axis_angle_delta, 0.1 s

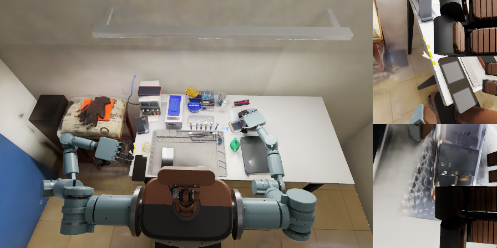R 632 -361 19, 0 -8 -100, -100 9 0, 100, tips -74 -55 119, -103 -168 115, -80 -182 111, -14 -81 61, 5 -92 53. L 324 378 130, 27 5 -96, 17 -99 0, 88, tips -76 64 114, -92 162 114, -70 177 111, -12 82 61, 8 92 53. Camera -177 -11 1271, 54 2 -84, 3 -100 -1

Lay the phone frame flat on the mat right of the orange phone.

right position: -0.1 0.1 -0.4; rotation: -0.40 0.41 0.82 0.8; gripper: 9.9; thumb: 0.4 0.0 -0.1; ring: 0.0 0.0 0.0; little: 0.0 0.0 0.0
left position: 0.0 0.0 0.0; gripper: 9.1; thumb: 0.1 0.0 0.0; index: 0.0 -0.1 0.0; middle: 0.0 -0.1 0.0; ring: 0.0 0.0 0.0; little: 0.0 0.0 0.0
